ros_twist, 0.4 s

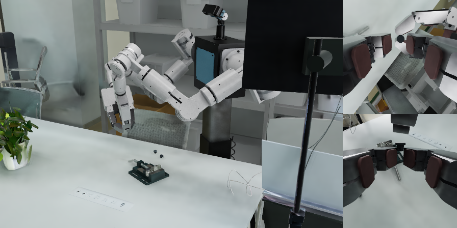R 529 40 168, 2 85 -53, 99 -8 -9, 17. L 536 63 215, -18 -61 -77, 1 -79 62, 39. Camera 903 1738 885, -32 -88 -34, -94 34 0

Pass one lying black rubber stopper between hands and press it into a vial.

right_twist: {linear: {x: 0.003, y: -0.004, z: -0.003}, angular: {x: 0.00, y: 0.11, z: -0.06}}
right_gripper: {position: 0.017}
left_twist: {linear: {x: -0.001, y: -0.004, z: -0.005}, angular: {x: 0.00, y: 0.00, z: 0.00}}
left_gripper: {position: 0.038}
